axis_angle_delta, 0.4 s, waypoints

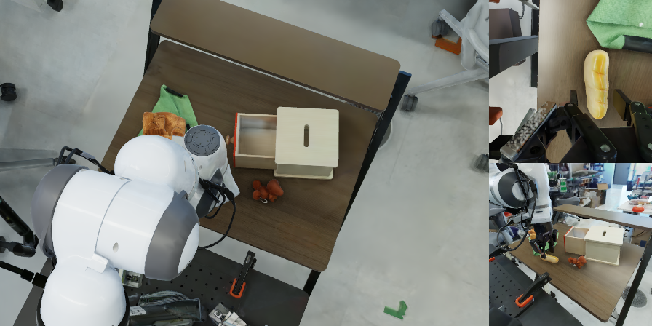R 473 40 44, -2 -1 -100, 98 19 -3, 50. Camera 173 -187 1412, 28 13 -95, 43 -90 0

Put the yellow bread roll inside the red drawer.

position: 0.8 0.5 -2.7; rotation: 0.13 -0.33 0.93 3.8; gripper: 5.0
